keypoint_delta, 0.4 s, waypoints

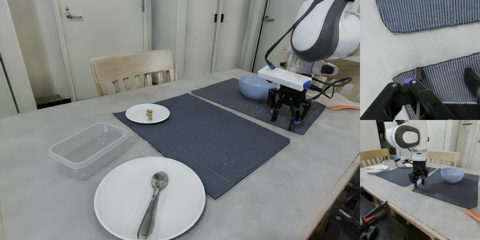R 344 314 601, 0 100 -2, -51 1 86, 60. Camera 324, 3 47 88, 100 -5 0

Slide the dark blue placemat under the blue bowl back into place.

R500502496495502506500500499
